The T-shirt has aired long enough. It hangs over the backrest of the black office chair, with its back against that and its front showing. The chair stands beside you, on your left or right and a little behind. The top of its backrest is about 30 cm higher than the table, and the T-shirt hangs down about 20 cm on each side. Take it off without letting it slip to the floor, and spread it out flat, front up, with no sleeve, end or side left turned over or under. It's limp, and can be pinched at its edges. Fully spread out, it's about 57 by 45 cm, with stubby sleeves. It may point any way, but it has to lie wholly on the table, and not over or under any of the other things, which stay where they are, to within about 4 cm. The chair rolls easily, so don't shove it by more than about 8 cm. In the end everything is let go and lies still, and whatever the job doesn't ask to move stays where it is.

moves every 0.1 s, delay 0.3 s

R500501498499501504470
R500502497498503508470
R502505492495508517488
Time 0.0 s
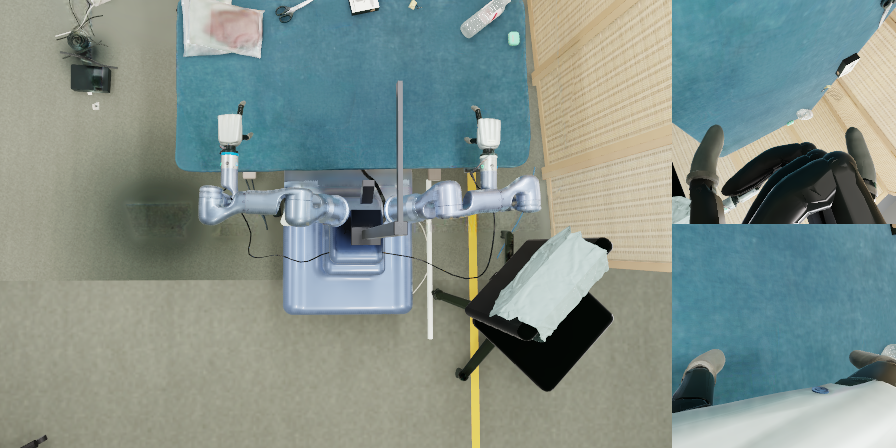C585 R650939361460579546506452587100e671870287 L448934361566557548481451585098e432865283

R502506489494511526500
R507507485494516533500
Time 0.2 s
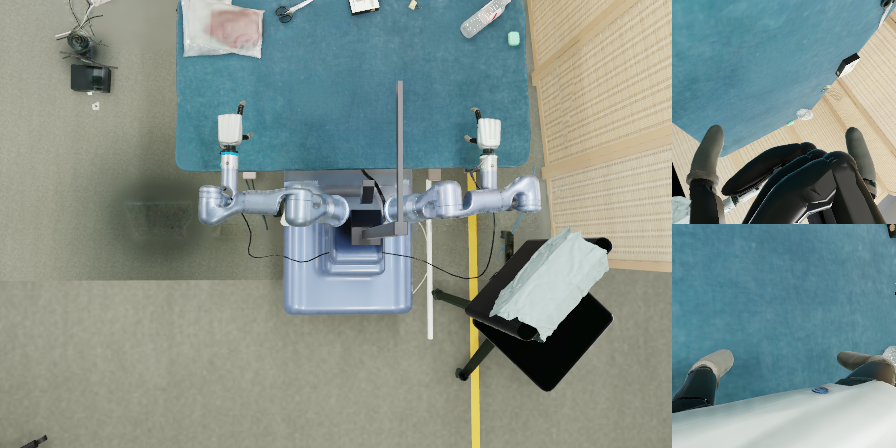C585 R650939360456577546511454588071e671870287 L448934361566557548481451585098e432865283

R509507483494519538500
R515508482495522540500
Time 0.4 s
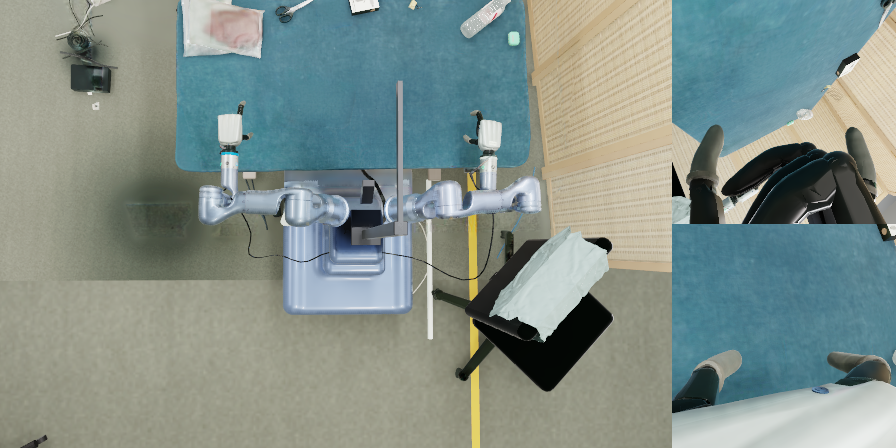C585 R649939359448572546522459589071e671869286 L448934361566557548481451585098e432865283

R519507482497524539500
R525507480500527537500
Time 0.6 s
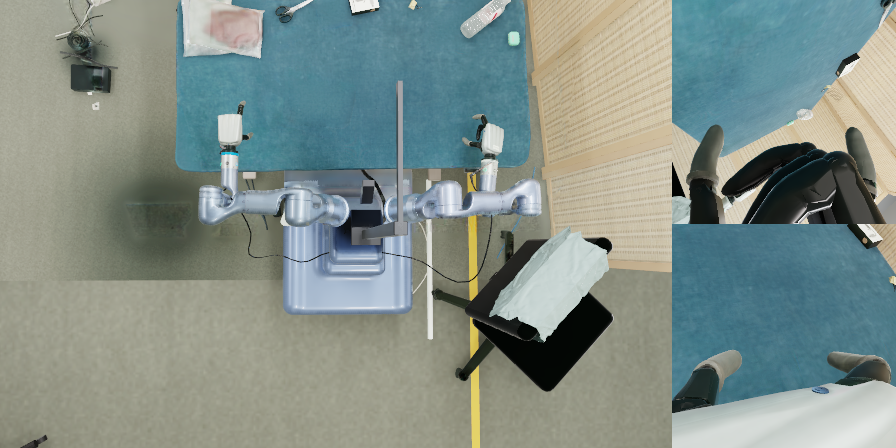C585 R651941355434554552547476585071e671869283 L448934361566557548481451585098e432865283

R527508479502529536500
R532510475504530535500
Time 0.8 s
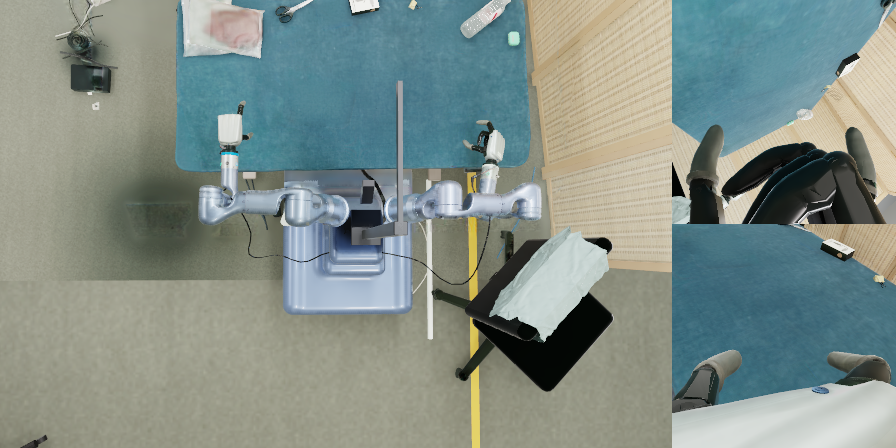C585 R655942352430535563565495576071e671869279 L448934361566557548481451585098e432865283

R536510472506532534500
R540513465507534531500
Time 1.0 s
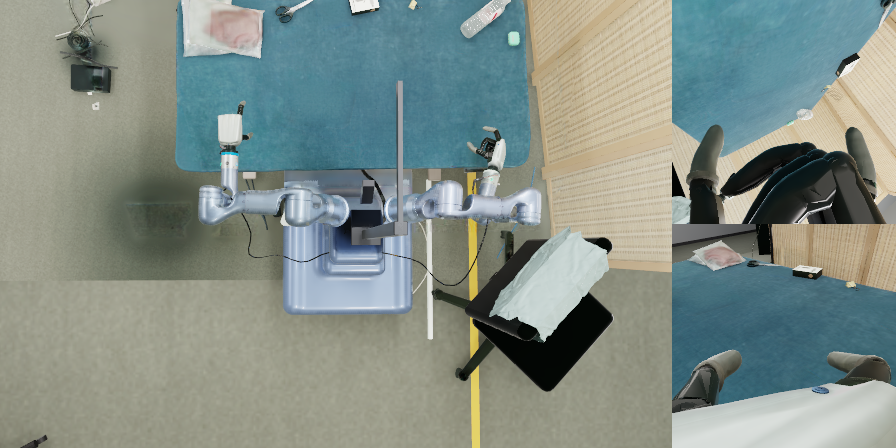C585 R659942349435520573576509565071e671870276 L448934361566557548481451585098e432865283

R541514461509535530500
R542516453511536527500
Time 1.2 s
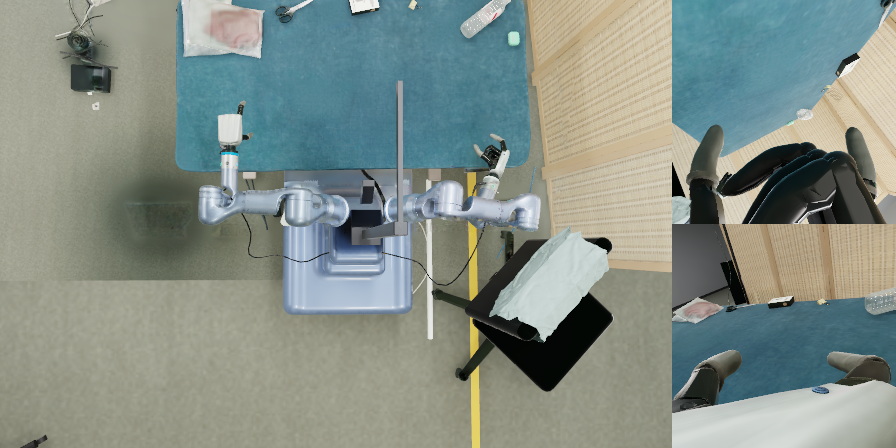C585 R666944344450502587583528547071e670871272 L448934361566557548481451585098e432865283

R542517448512537524500
R540520439514539522500
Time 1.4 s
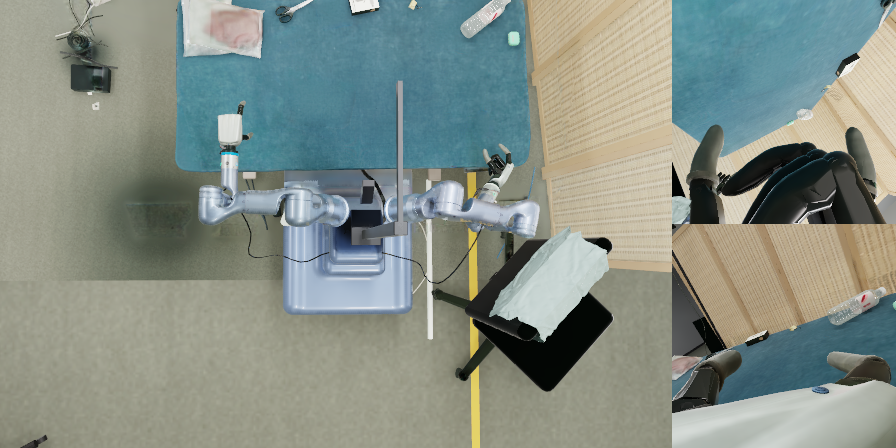C585 R675946337475487596584546528071e669873267 L448934361566557548481451585098e432865283

R538520433515540520500
R532522425516541516500
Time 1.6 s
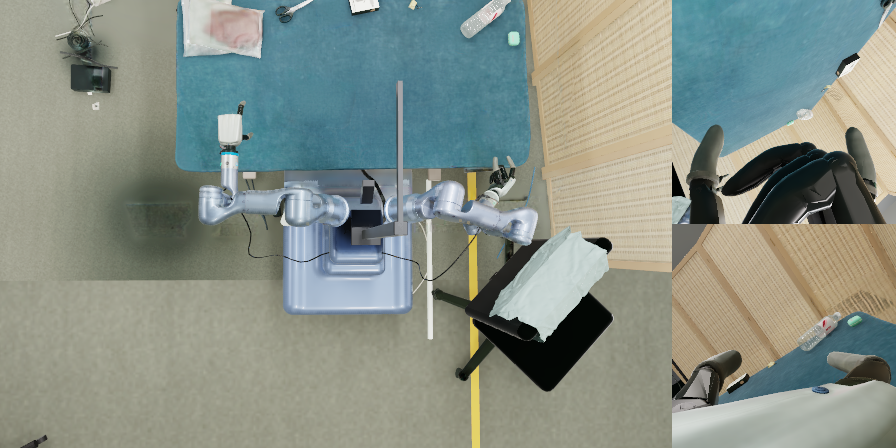C585 R686950325512475596577564507071e666875260 L448934361566557548481451585098e432865283

R529521421516542513500
R519522415517542511500
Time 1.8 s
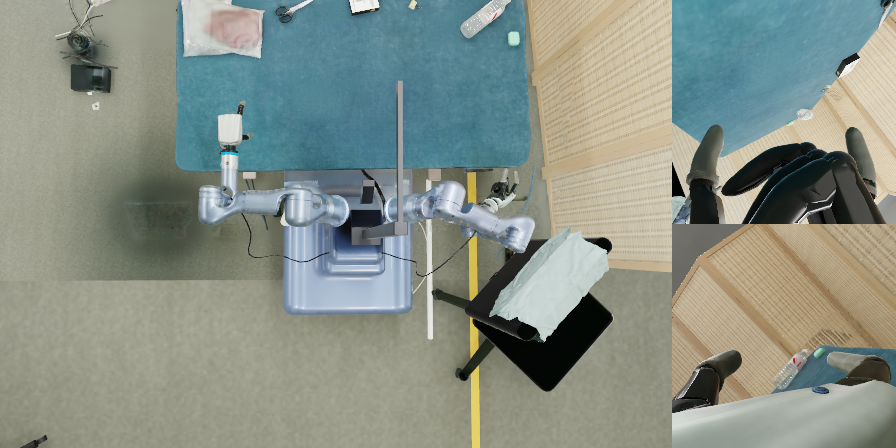C585 R692953315536469588569572497071e664877256 L448934361566557548481451585098e432865283

R514520411518543508500
R503521410518542504500
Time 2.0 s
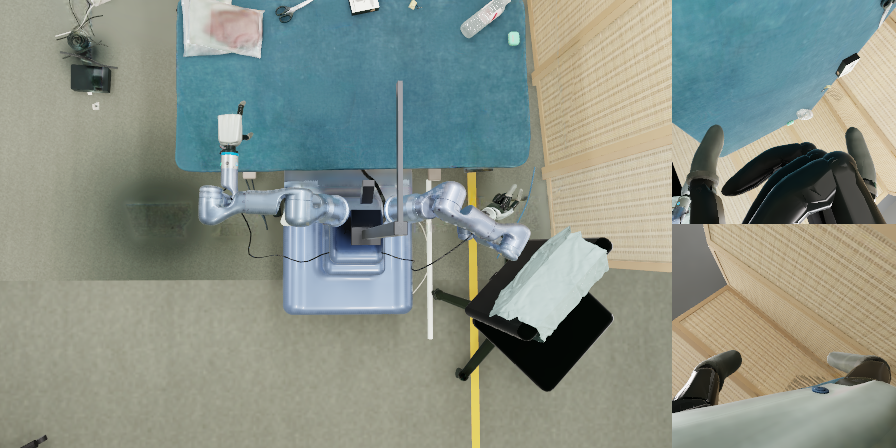C585 R700957300563465569558580487071e660880250 L448934361566557548481451585098e432865283

R497518413517541501500
R489516424515536500500
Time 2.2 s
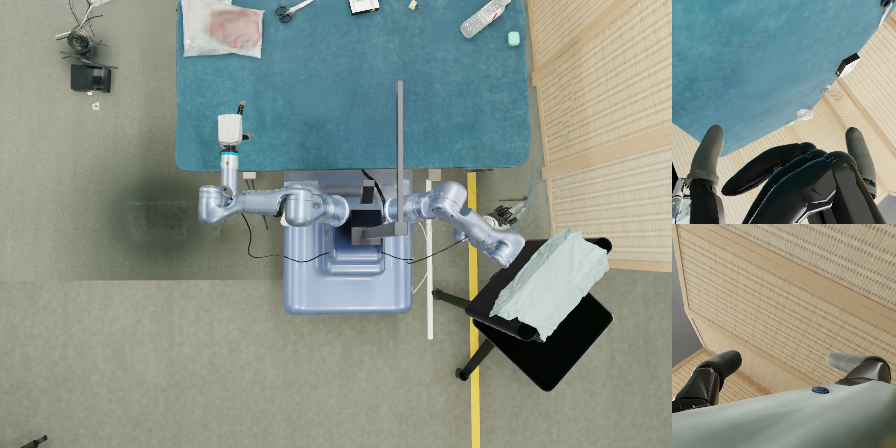C585 R704961282583463541547586482071e655883244 L448934361566557548481451585098e432865283

R487513435513531498500
R486511450510524497500
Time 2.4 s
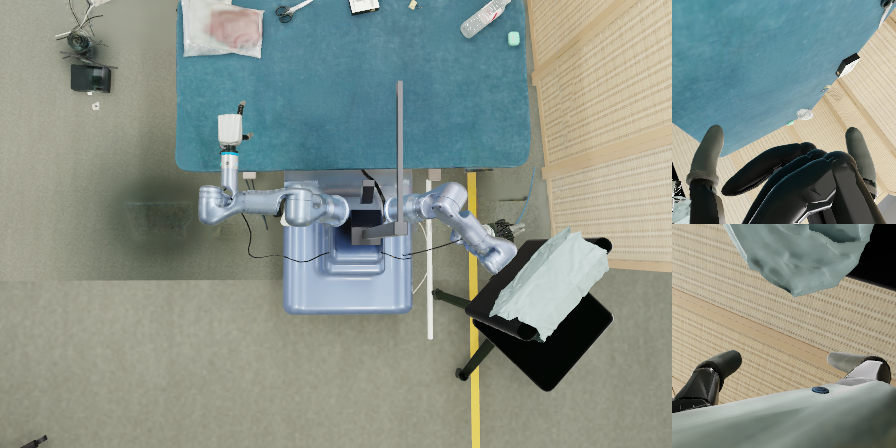C585 R705964264592462509539590481071e649886240 L448934361566557548481451585098e432865283

R487509460508519497500
R490506474505513498500
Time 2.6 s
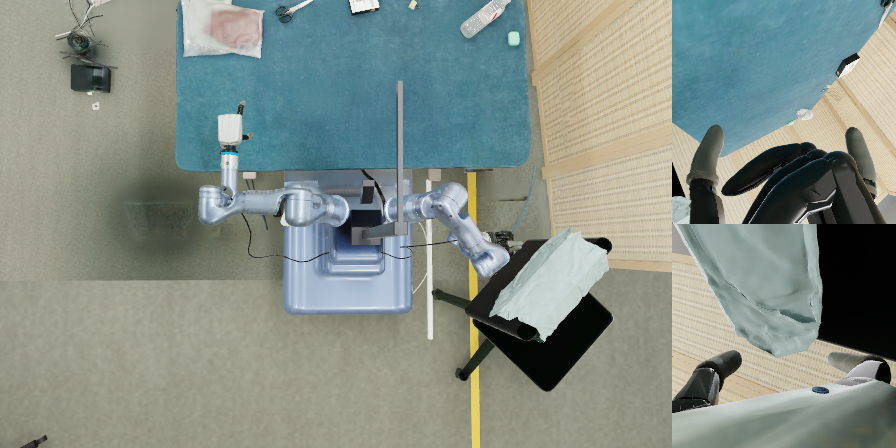C585 R704967249591462482535592481071e644889236 L448934361566557548481451585098e432865283

R493504484503508499500
R496501493502504499500
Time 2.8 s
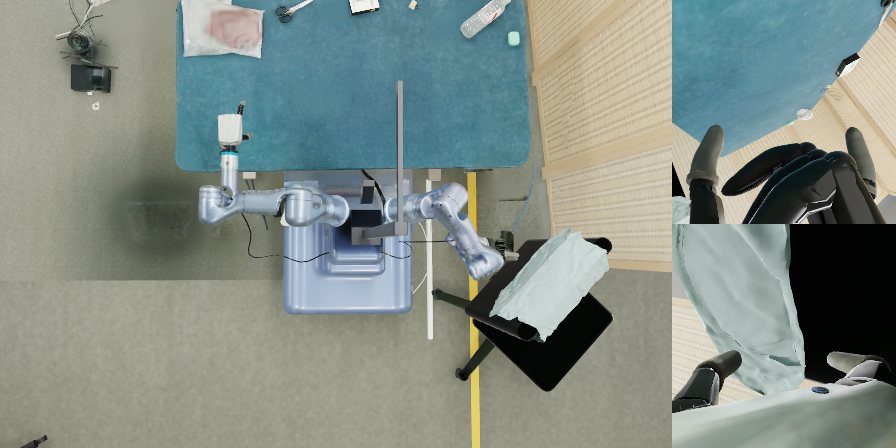C585 R701970237584462462534592483071e639891234 L448934361566557548481451585098e432865283

R498500496
hold
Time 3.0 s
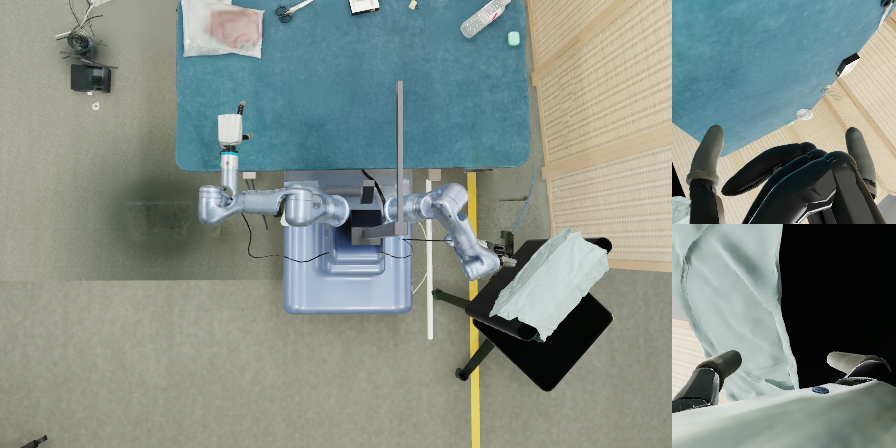C585 R699970235582462457534593483071e638892234 L448934361566557548481451585098e432865283

hold
hold
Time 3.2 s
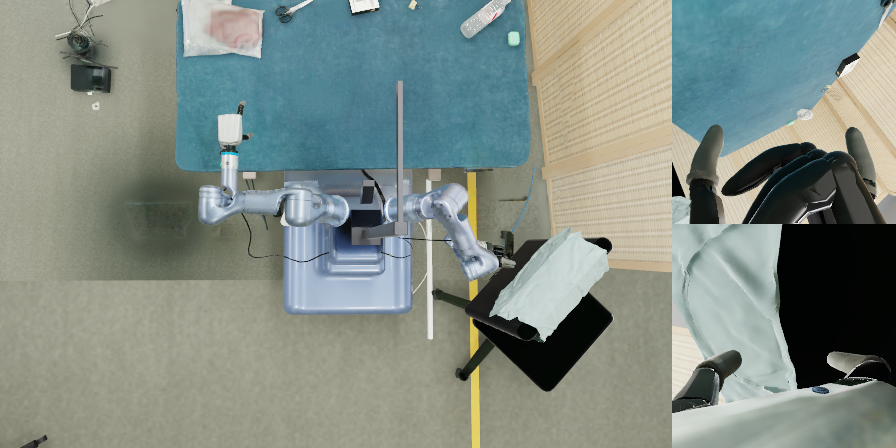C585 R699971233581462455534593483071e637893233 L448934361566557548481451585098e432865283

R504498497
R508497495499500500500
R514493491498500499500
R517491490
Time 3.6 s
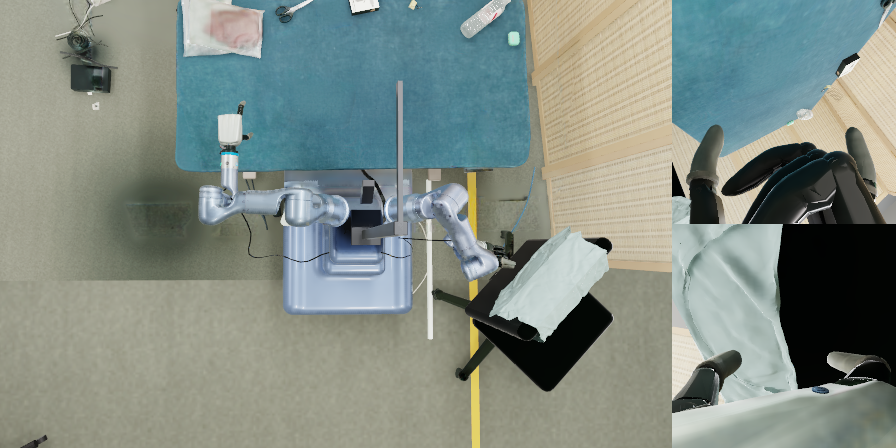C585 R699971233581462455534593483071e637892233 L448934361566557548481451585098e432865283

R518491491498500499500
R516492490
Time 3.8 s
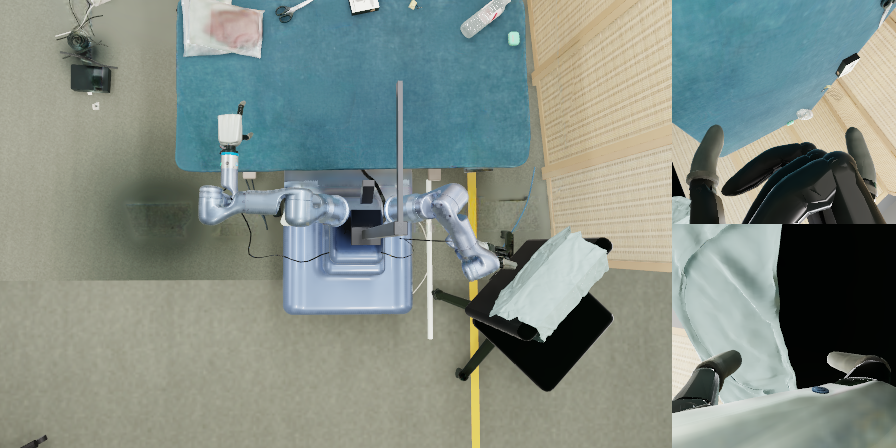C585 R702969231581462455534592482071e638891233 L448934361566557548481451585098e432865283

R510495494499500499500
R507496497
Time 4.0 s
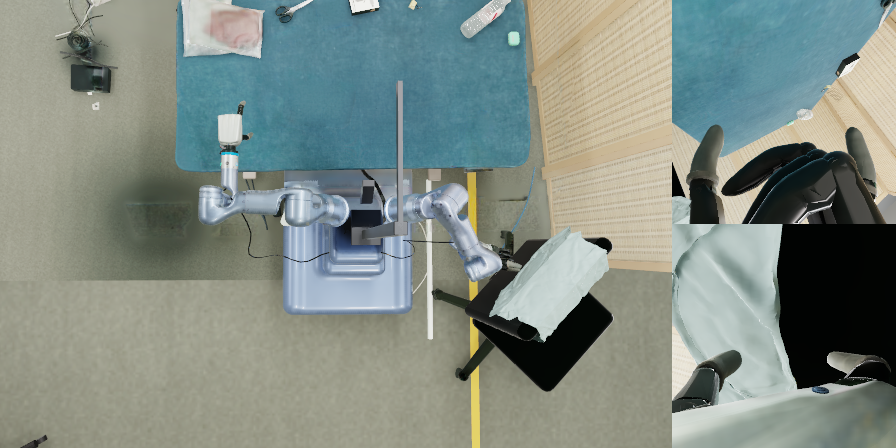C585 R704968230580461455535592481071e639890233 L448934361566557548481451585098e432865283

R503499499
hold
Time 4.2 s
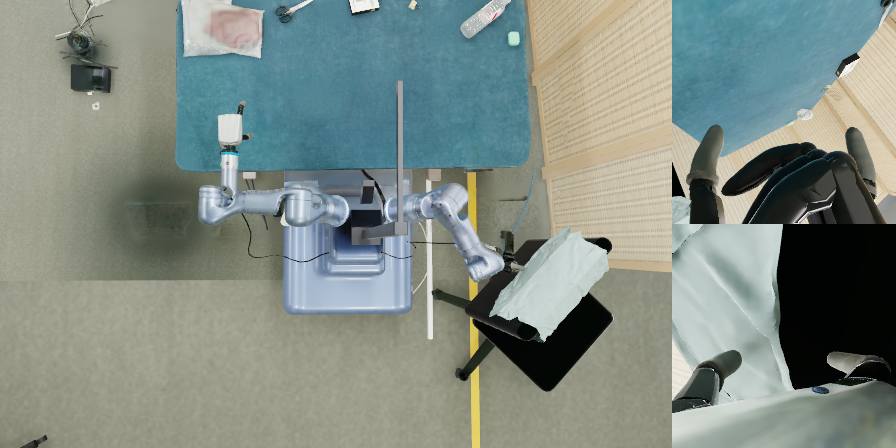C585 R707966228580460456535592480071e640888233 L448934361566557548481451585098e432865283

hold
hold
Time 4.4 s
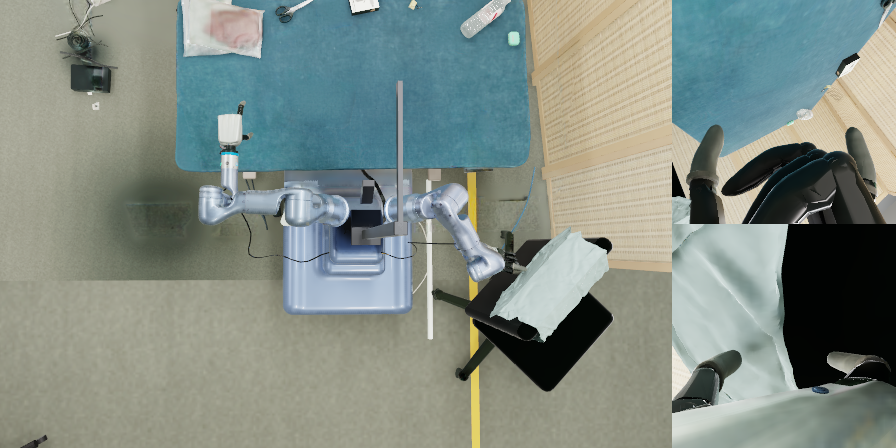C585 R708966228580459456536591480071e640888233 L448934361566557548481451585098e432865283

hold
R501500500500499500460
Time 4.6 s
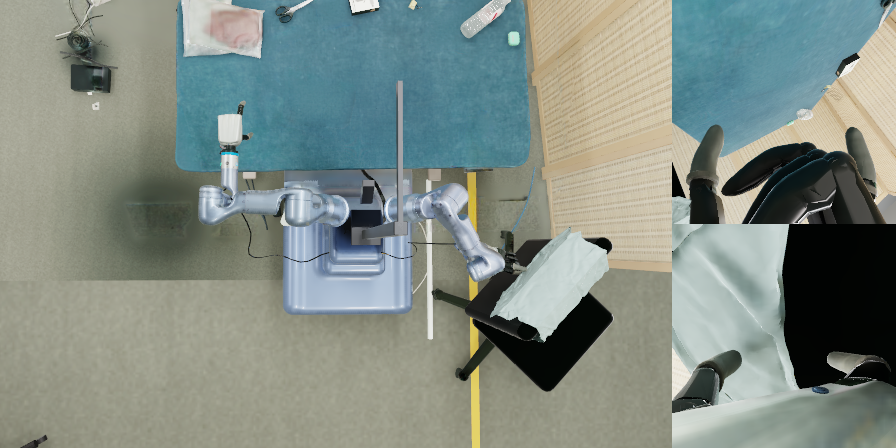C585 R708966228580459456536591480071e640888233 L448934361566557548481451585098e432865283

R500500500500500500460
R500499500500500500460
R500500500500500500474
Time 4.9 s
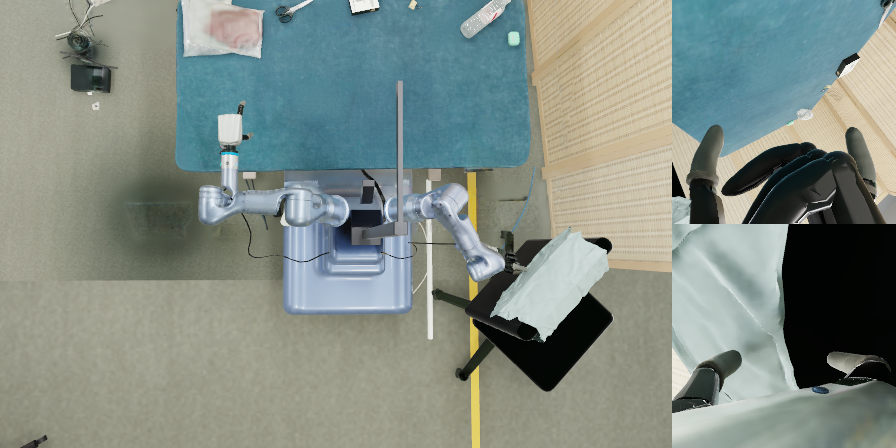C585 R708966228580459456536591480059e641888233 L448934361566557548481451585098e432865283

R500500500500500500492
hold
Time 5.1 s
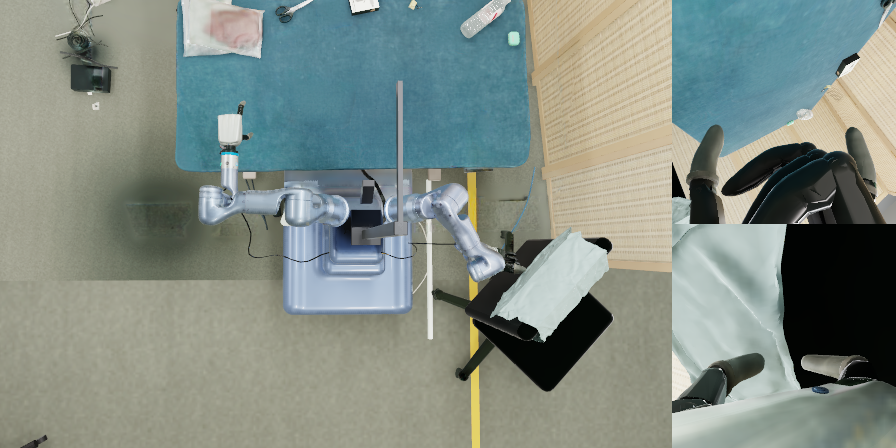C585 R708966228580459456536591480021e641888233 L448934361566557548481451585098e432865283

hold
hold
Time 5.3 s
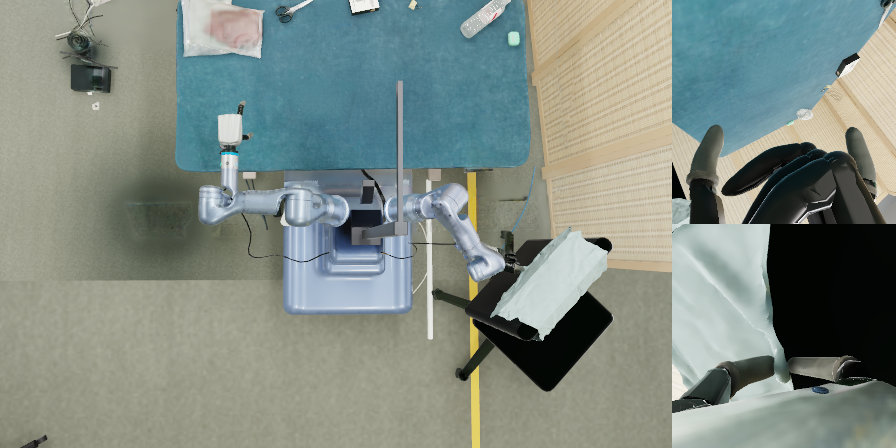C585 R709966228580459456536591480008e641888233 L448934361566557548481451585098e432865283

hold
hold
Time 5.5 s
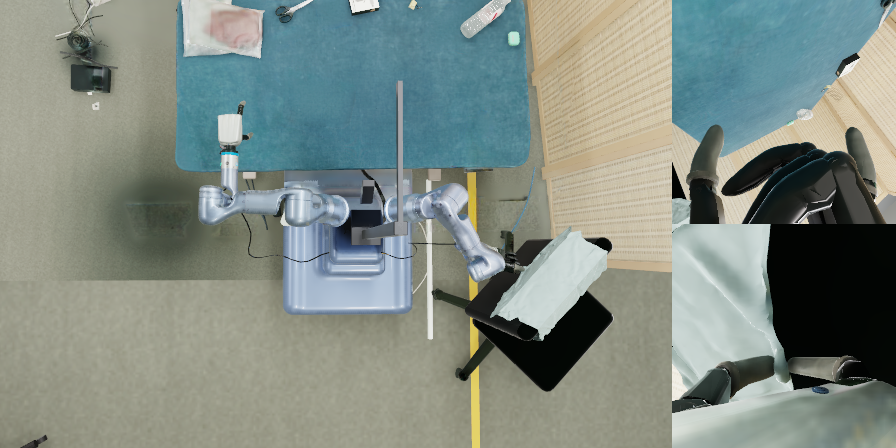C585 R709966228580459456536591480008e641888233 L448934361566557548481451585098e432865283

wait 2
R499495501
R499490502
R500476505
R500466508
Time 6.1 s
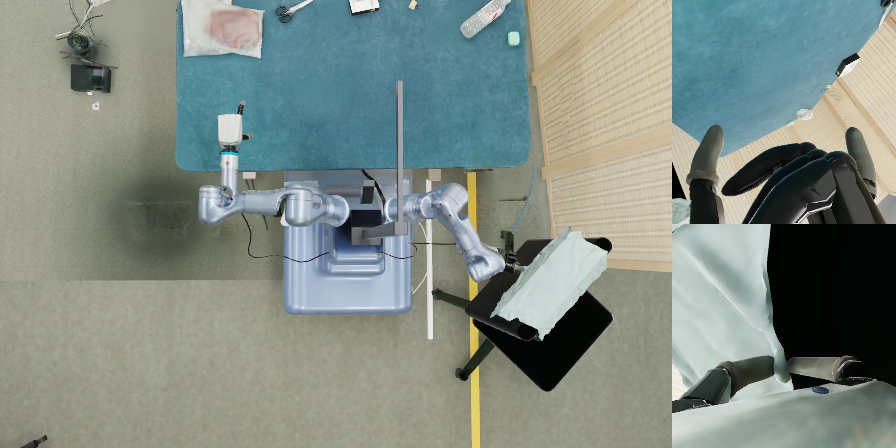C585 R708966228580460456535591480008e641887233 L448934361566557548481451585098e432865283

R500457509
R500452509
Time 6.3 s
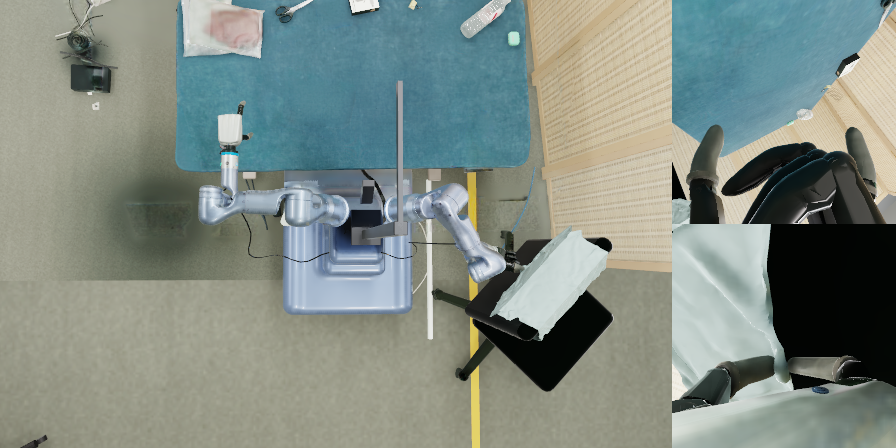C585 R708963229580460456535592481008e641885232 L448934361566557548481451585098e432865283

R503449510498500498497
R506448510498500498497
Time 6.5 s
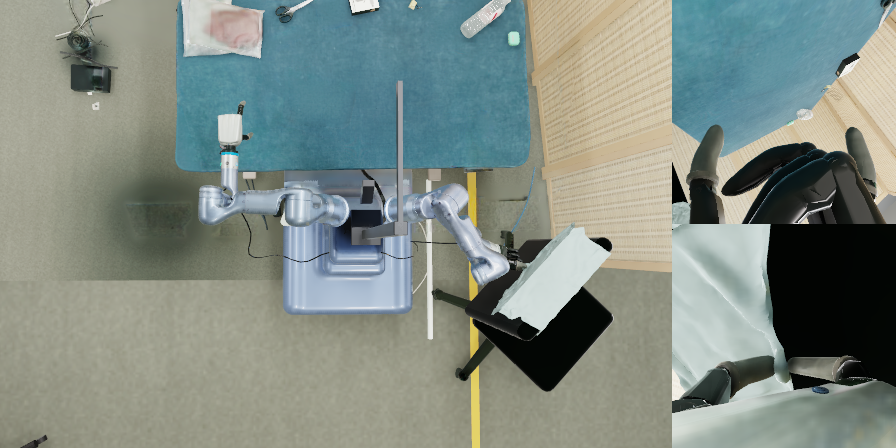C585 R707956231580460456535592481008e642880231 L448934361566557548481451585098e432865283

R511448510498500498497
R515447509497500497497
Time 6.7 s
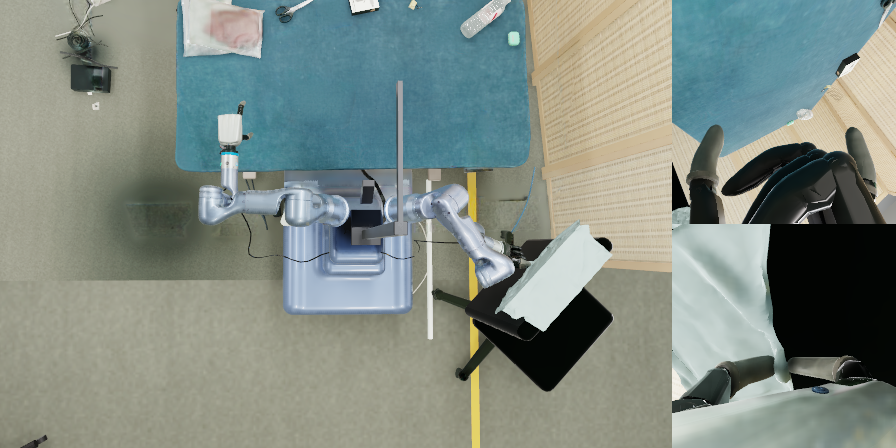C585 R707946234580460456535592481008e643873230 L448934361566557548481451585098e432865283

R520446509497500496497
R524445509497500496497
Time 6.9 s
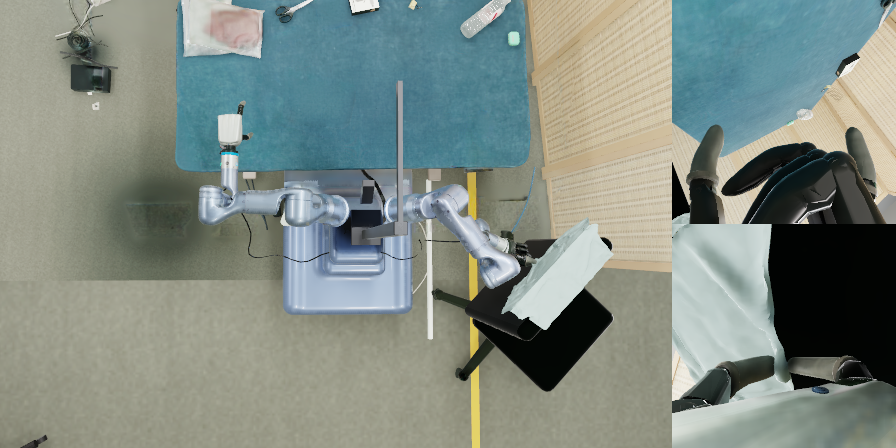C585 R708936236580459456536591480008e645865231 L448934361566557548481451585098e432865283

R524451508496500497497
R522456508497500497497
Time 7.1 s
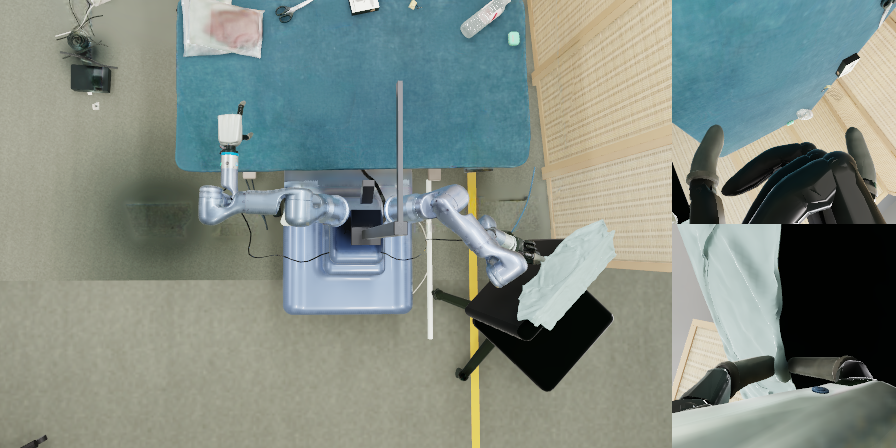C585 R712926239579456457538590478008e647857233 L448934361566557548481451585098e432865283

R515471505
R510480504498500499497
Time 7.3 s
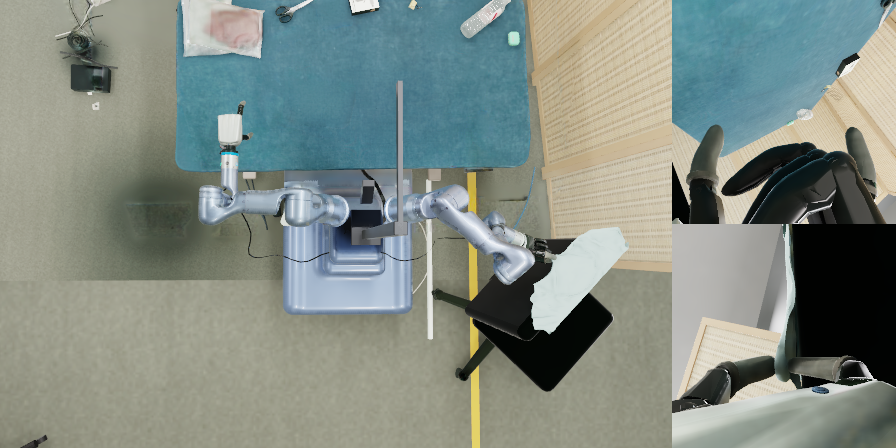C585 R716915240578453458541588476008e648848236 L448934361566557548481451585098e432865283

R504491500
R503496500
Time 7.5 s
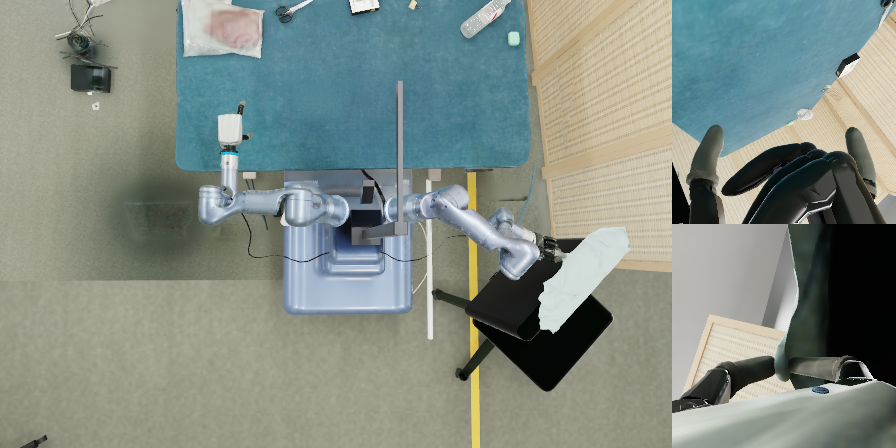C585 R720907242577451459542587475008e649841240 L448934361566557548481451585098e432865283

R502498501
R502498501
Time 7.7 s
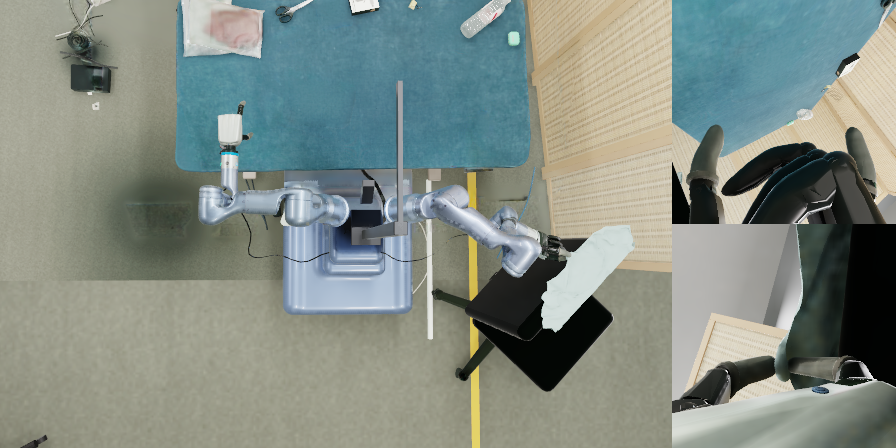C585 R722904242577451459542587474008e649838241 L448934361566557548481451585098e432865283

R501498501
R501499501
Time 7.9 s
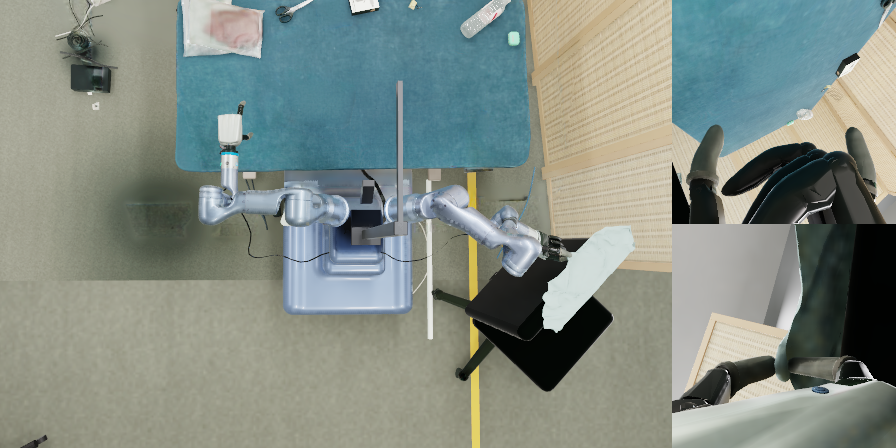C585 R722904242577451459542587474008e649837242 L448934361566557548481451585098e432865283

R501499501
hold
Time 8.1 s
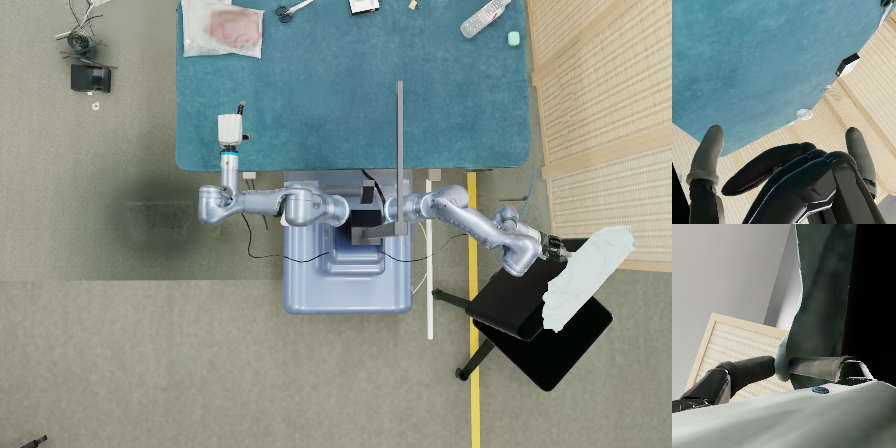C585 R722904242577451459542587474008e649837242 L448934361566557548481451585098e432865283

hold
hold
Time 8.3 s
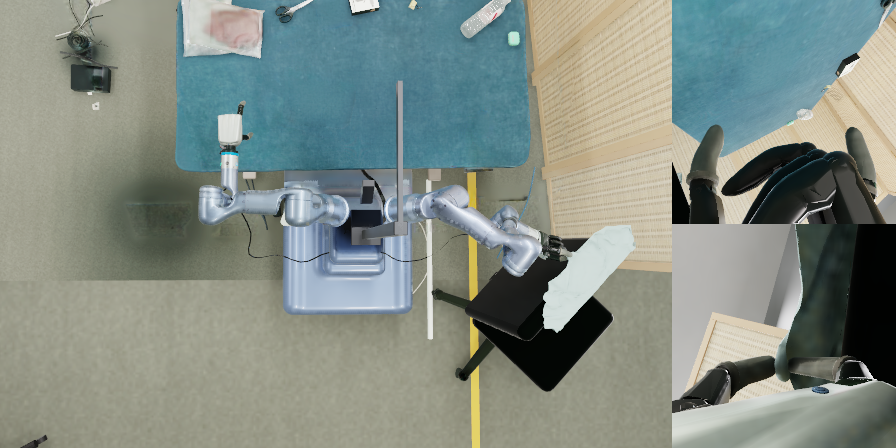C585 R722904243577450459542587474008e649837242 L448934361566557548481451585098e432865283

hold
hold
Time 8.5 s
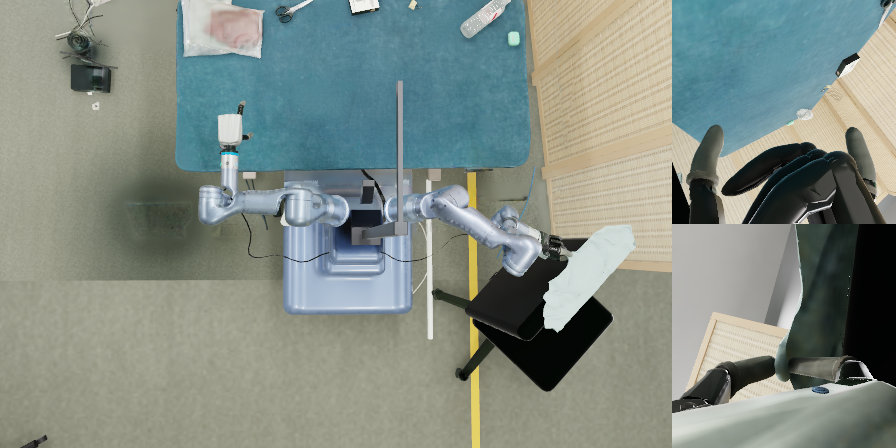C585 R722904243577450459542587474008e649837242 L448934361566557548481451585098e432865283

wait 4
R505498505
R510496510500499499497
R522490523500498499497
R530487532500497500497
R535483545501495500497
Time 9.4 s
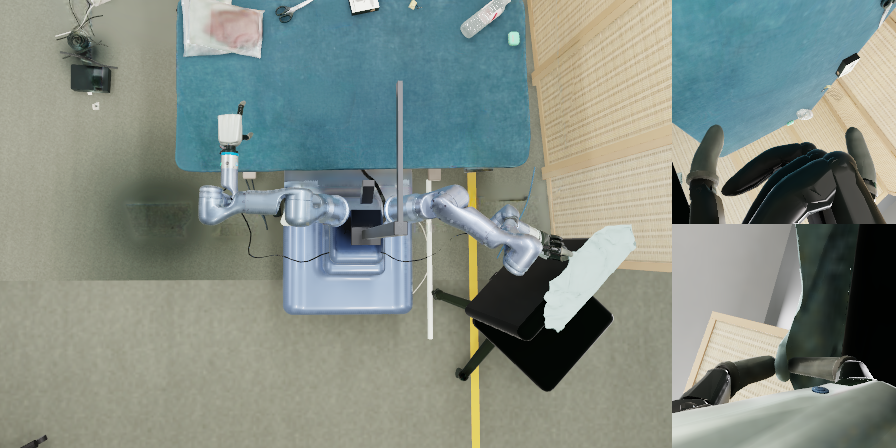C585 R723903244576450459542587473008e650837243 L448934361566557548481451585098e432865283

R534483551502494501497
R529482558503492501497
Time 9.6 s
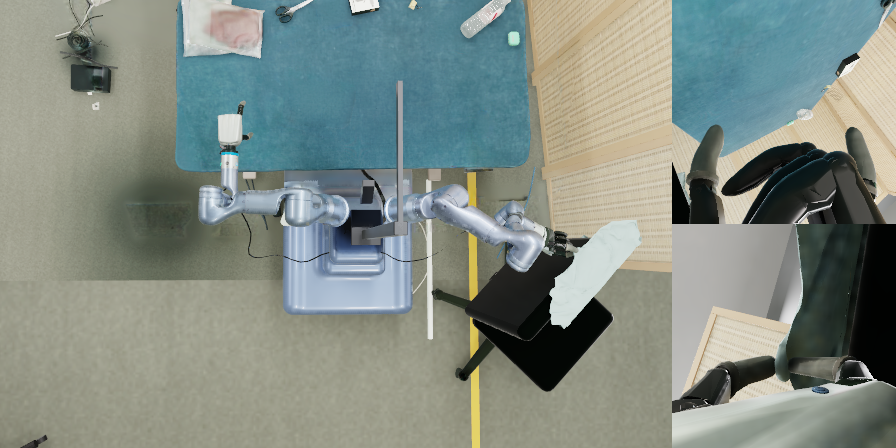C585 R728901248577449461543586473008e652836246 L448934361566557548481451585098e432865283

R523482559503491502497
R516483562503490503497
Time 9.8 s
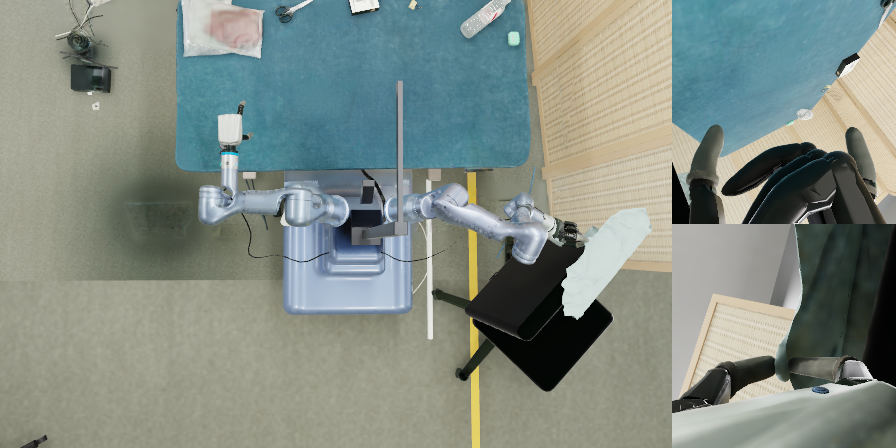C585 R735898257578450464544586475008e655834252 L448934361566557548481451585098e432865283

R511483564504489504497
R505484567504488505497
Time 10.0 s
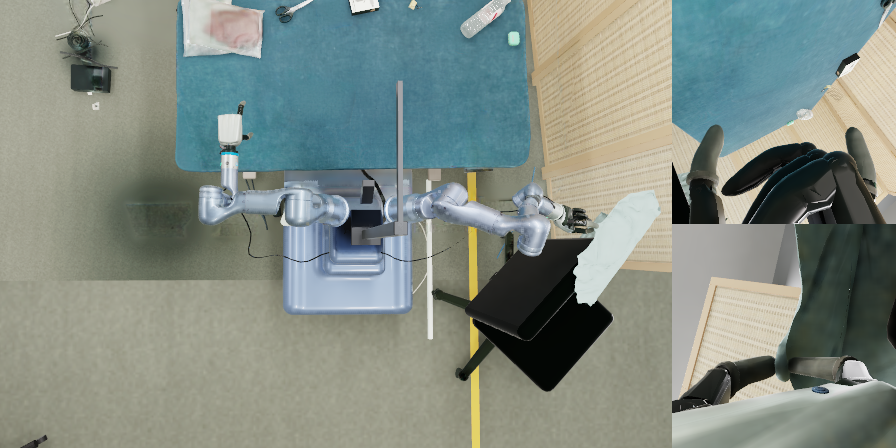C585 R742893272582451469544587479008e657831258 L448934361566557548481451585098e432865283

R502484567504488505497
R500485569504489505497
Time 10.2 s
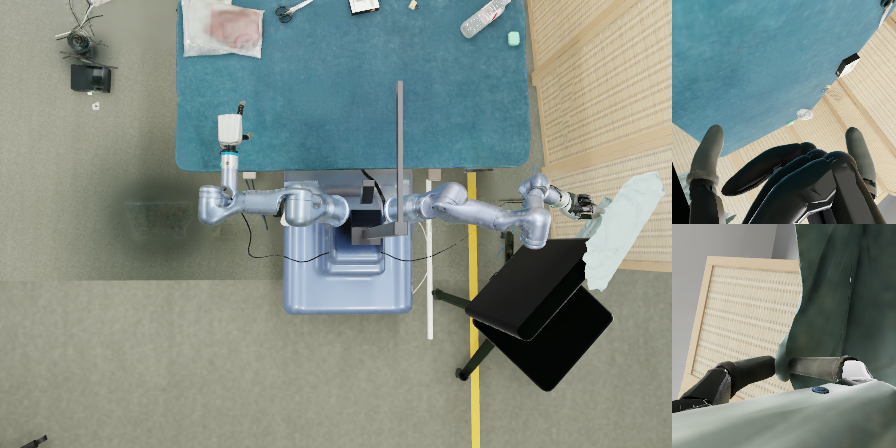C585 R743890282584453474543588483008e657829262 L448934361566557548481451585098e432865283

R500485569504490504497
R497486569504491504497
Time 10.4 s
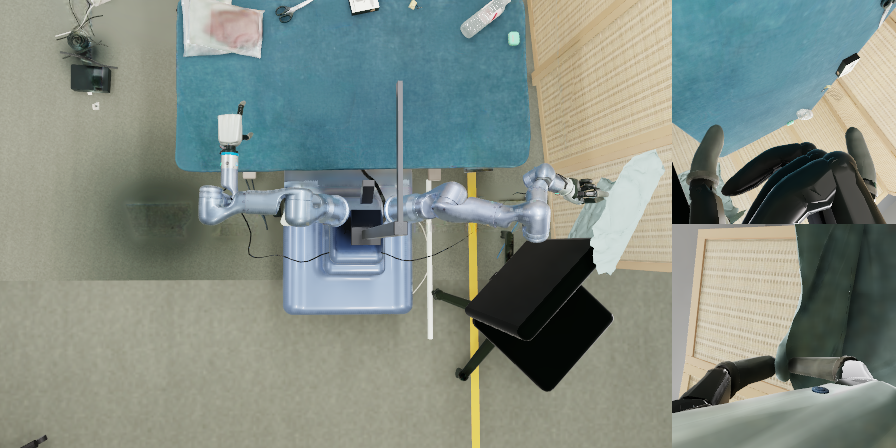C585 R744887295588457480542590488008e656826266 L448934361566557548481451585098e432865283

R495487568503492505497
R490488566503494506497
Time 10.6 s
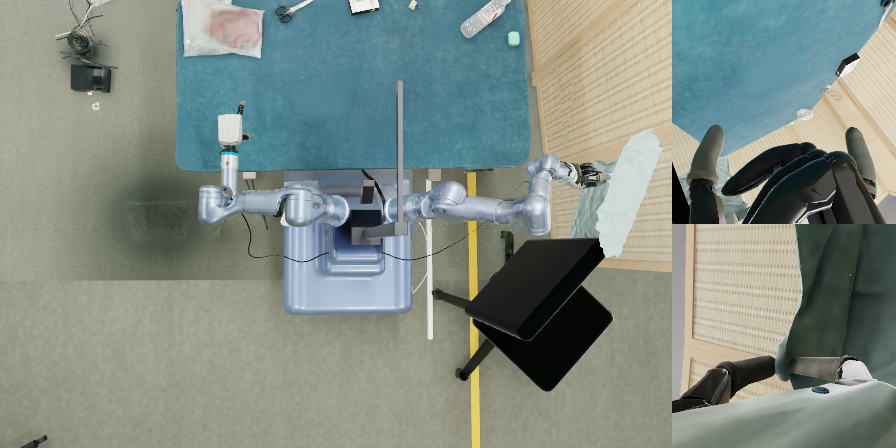C585 R744884309591460487539592492008e657825270 L448934361566557548481451585098e432865283

R486489565504495506497
R480489565503495506497
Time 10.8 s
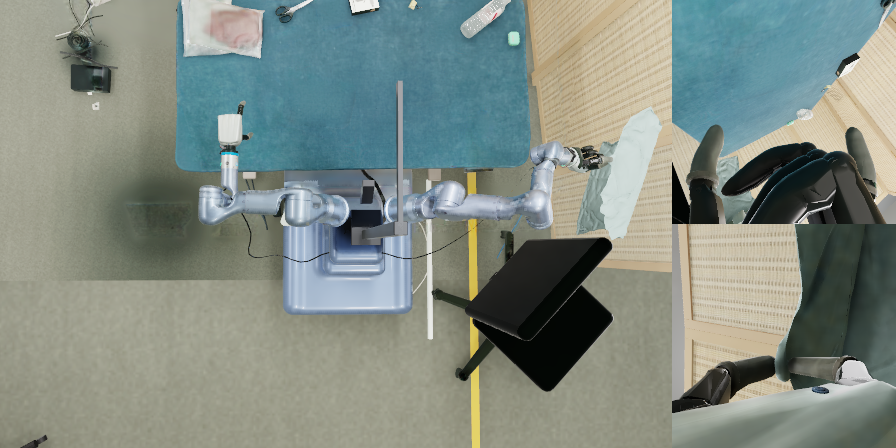C585 R744880326593463494537593497008e659827276 L448934361566557548481451585098e432865283

R476489563503495506497
R468490557502496506497
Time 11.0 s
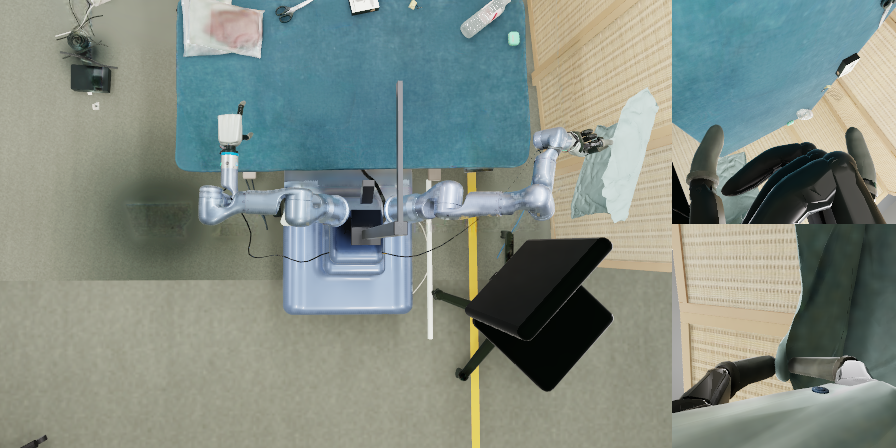C585 R742878336594466495534594499008e661829281 L448934361566557548481451585098e432865283

R461491552502497506497
R454493547502497506497
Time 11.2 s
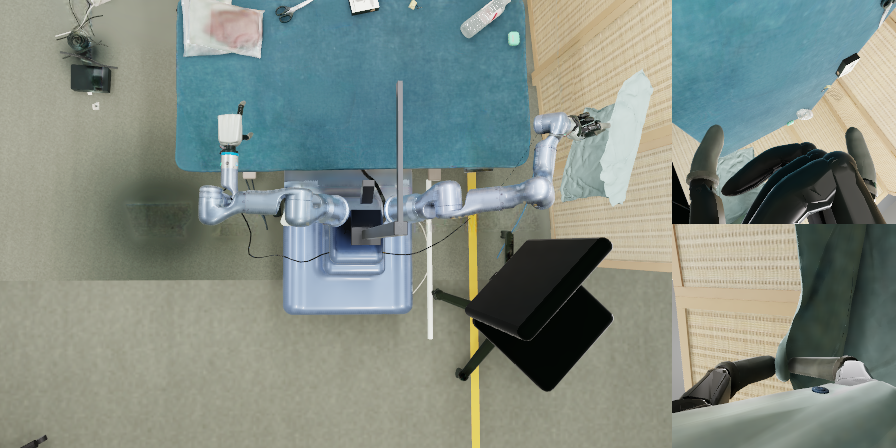C585 R738875348595470498530595502008e662832288 L448934361566557548481451585098e432865283

R451493542502497506497
R446494535501498505497
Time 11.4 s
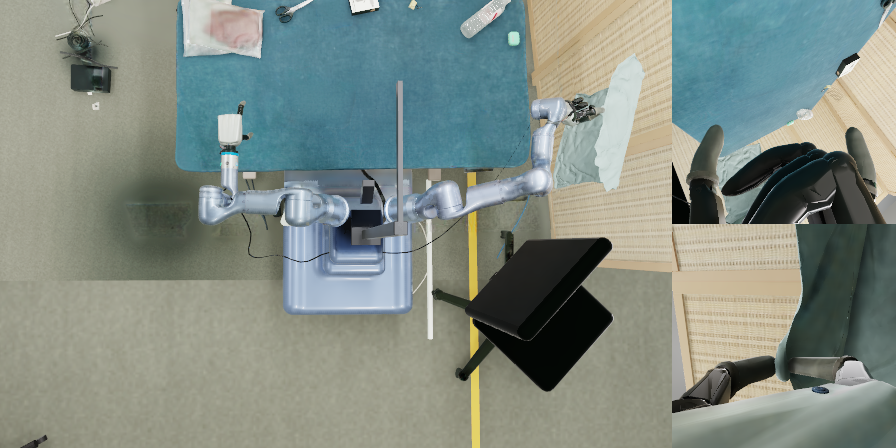C585 R731873359597474499526596504008e662834296 L448934361566557548481451585098e432865283

R442495530501498505497
R439496527501498505497
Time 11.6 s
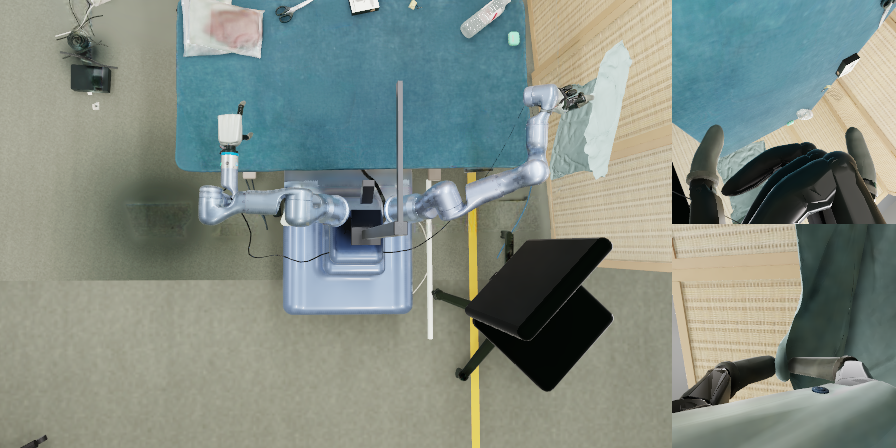C585 R721872368598478501522598505008e660835304 L448934361566557548481451585098e432865283

R439496525501498505497
R438498523501497505497
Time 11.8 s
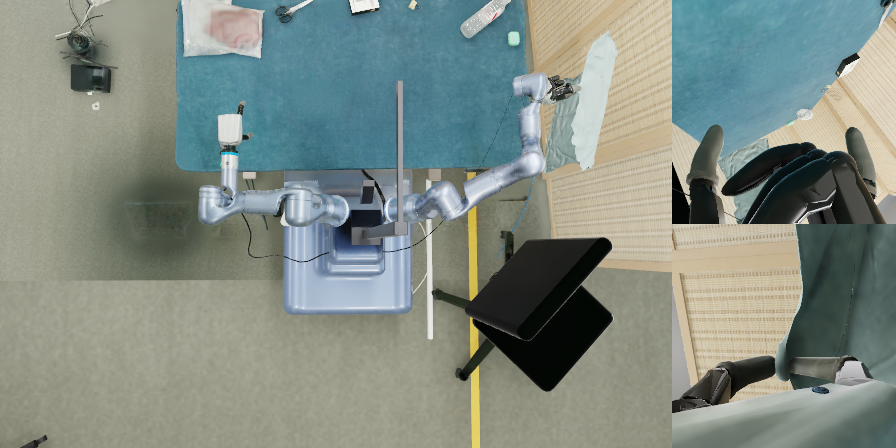C585 R710871374598482501518598506008e657835310 L448934361566557548481451585098e432865283

R437498521501498505497
R437500518501498506497
